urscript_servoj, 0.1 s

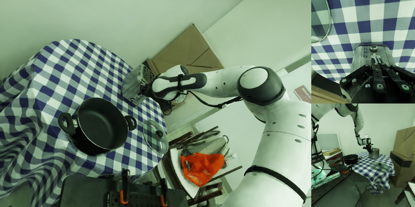R joints -9 49 2 -101 -19 167 22, 706 -74 115, 27 -7 -96, 21 98 -1, 0. Camera 3 490 621, 63 -63 -45, -15 -67 73
servoj([-0.1535, 0.8546, 0.0286, -1.7696, -0.3245, 2.9134, 0.3825])
rq_move(254)

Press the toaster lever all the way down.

servoj([-0.1483, 0.9193, 0.0186, -1.7311, -0.3279, 2.9628, 0.3839])
rq_move(255)
